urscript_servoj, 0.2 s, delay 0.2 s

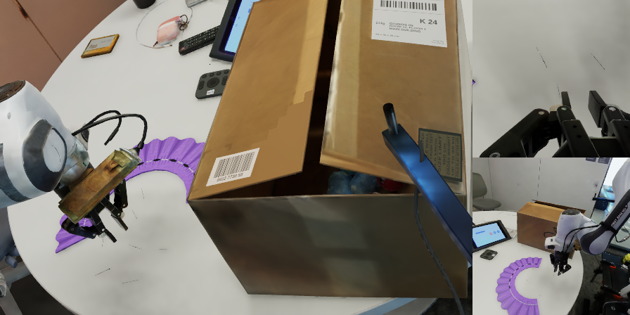R joints 14 22 6 -135 -4 156 -43, 469 175 95, -3 0 -100, -91 42 3, 26. Camera -4 -561 871, 56 48 -67, 31 -88 -36
servoj([0.2435, 0.3900, 0.0998, -2.3536, -0.0756, 2.7239, -0.7440])
rq_move(178)

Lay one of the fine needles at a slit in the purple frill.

servoj([0.2409, 0.5090, 0.1035, -2.2921, -0.1305, 2.8000, -0.8363])
rq_move(177)
